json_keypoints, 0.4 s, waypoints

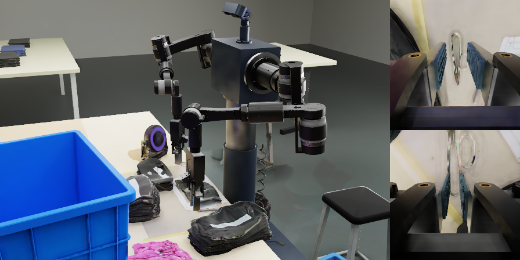R 290 -37 46, -3 -5 -100, 56 82 -5, 11. L 370 406 71, 0 0 -100, -4 -100 0, 25. Camera 851 1742 872, -32 -88 -34, -94 34 0
{"right": {"points": [293.6, -31.7, 165.5, 281.6, -50.1, 46.5, 299.2, -24.4, 44.9]}, "left": {"points": [370.0, 406.1, 190.8, 369.1, 383.6, 70.8, 370.9, 428.4, 70.8]}}

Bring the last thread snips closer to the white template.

{"right": {"points": [294.6, -32.4, 147.9, 285.7, -46.1, 28.6, 297.0, -29.6, 27.5]}, "left": {"points": [370.1, 406.1, 190.8, 369.2, 383.0, 70.8, 371.0, 429.1, 70.8]}}
